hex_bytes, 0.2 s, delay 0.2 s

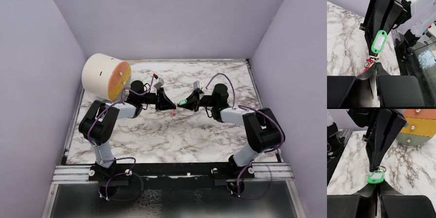R 84 765 466, -100 1 3, 3 2 100, 2. L 49 766 460, 100 1 -5, -4 -46 -89, 4. Camera 954, 0 87 50, 100 0 0

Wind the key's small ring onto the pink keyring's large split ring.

800800800800800800FFF7F781B8118057FA80FFFF
